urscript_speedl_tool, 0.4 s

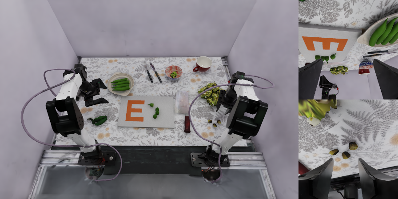R 408 856 452, 2 100 7, 91 1 -41, 44. L -272 801 532, 27 96 13, -22 -7 97, 92. Camera 934, -1 85 53, 100 2 0

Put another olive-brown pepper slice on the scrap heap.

speedl(in_tool([-0.035, 0.014, 0.025, -0.01, -0.01, 0.00]), a=5) # right
rq_move(134) # right
speedl(in_tool([0.000, 0.000, 0.000, 0.00, 0.00, 0.00]), a=5) # left
rq_move(1) # left
